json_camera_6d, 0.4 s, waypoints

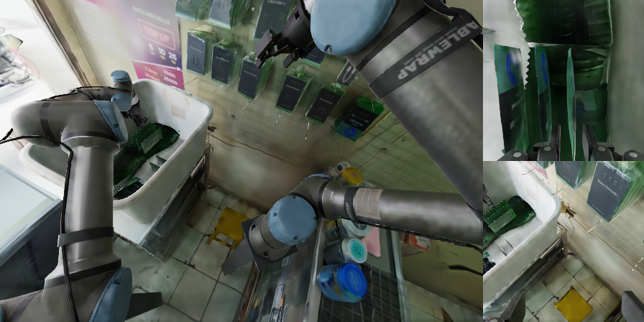R 85 -272 503, -36 13 92, 90 -21 38, 88. L -608 -212 1061, -18 58 79, -88 -45 13, 24. Camera 663, 19 -58 -80
{"right": {"position": [0.085, -0.272, 0.503], "rotation": [-0.249, -0.968, 0.043, 0.898, -0.214, 0.384], "gripper": 0.088}, "left": {"position": [-0.608, -0.212, 1.061], "rotation": [-0.435, 0.674, -0.597, -0.881, -0.455, 0.129], "gripper": 0.024}}

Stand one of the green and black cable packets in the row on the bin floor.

{"right": {"position": [0.085, -0.272, 0.503], "rotation": [-0.248, -0.968, 0.042, 0.898, -0.214, 0.384], "gripper": 0.088}, "left": {"position": [-0.621, -0.185, 1.099], "rotation": [-0.398, 0.693, -0.602, -0.899, -0.426, 0.104], "gripper": 0.024}}
